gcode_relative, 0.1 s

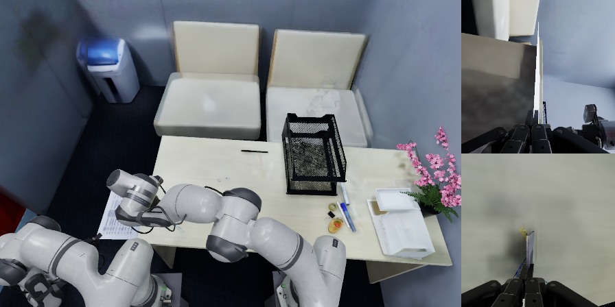R 332 260 59, 0 -40 -92, -1 -92 40, 3. L 258 586 -52, 76 -64 12, 2 21 98, 2. Camera -143 -1 1271, 54 -3 -84, -2 -100 2

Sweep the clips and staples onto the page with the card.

T1 G91 G1 X0.1 Y10.1 Z0.3 A0.8 B-0.2 C0.3 S0.0
T2 G91 G1 X0.0 Y-0.3 Z-0.1 A0.0 B0.0 C0.0 S0.1
